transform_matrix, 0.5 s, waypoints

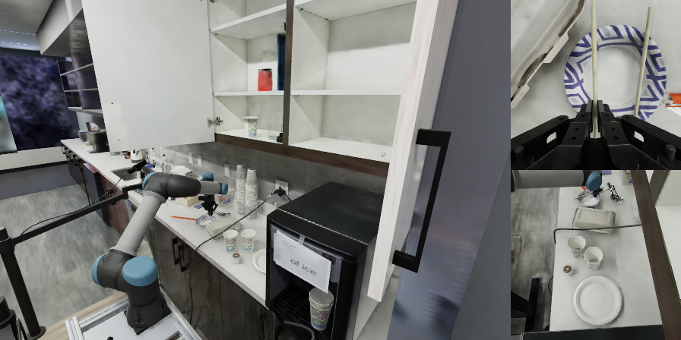R 659 477 79, 0 0 -100, -49 87 0, 5. Camera -248 -848 890, 69 66 -29, 69 -72 0
matrix: -0.873 -0.487 0.003 0.659 -0.487 0.873 0.000 0.477 -0.003 -0.002 -1.000 0.079; gripper: 0.005

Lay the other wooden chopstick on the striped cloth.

matrix: -0.873 -0.488 0.001 0.658 -0.488 0.873 -0.002 0.477 0.000 -0.002 -1.000 0.056; gripper: 0.000
